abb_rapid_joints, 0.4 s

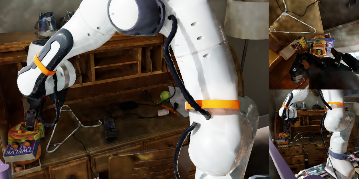R joints 21 24 2 -113 4 156 -39, 636 272 178, 27 15 -95, -83 55 -15, 85. Camera -272 450 715, 73 -53 -43, -58 -81 0
MoveAbsJ [20.8,24.5,1.8,-113.2,4.0,155.6,-38.9], vmax, fine, tool0;
g_MoveTo 84.6;

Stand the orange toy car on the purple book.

MoveAbsJ [20.7,15.9,1.6,-116.8,4.1,149.5,-38.8], vmax, fine, tool0;
